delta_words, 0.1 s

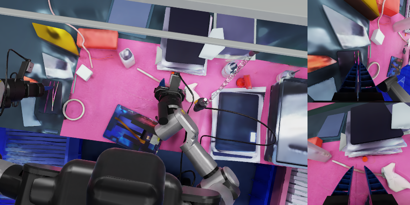R 65 1358 276, -2 72 70, 97 17 -15, 33. L -441 1364 251, 51 83 20, 86 -50 -11, 4. Camera 1417, 0 99 14, 100 0 0

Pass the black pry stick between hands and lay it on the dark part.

R right 5 down 5 away 6 tipaway 1 ccw 1 tipright 3 open 1 L left 11 down 2 away 2 ccw 1 close 4
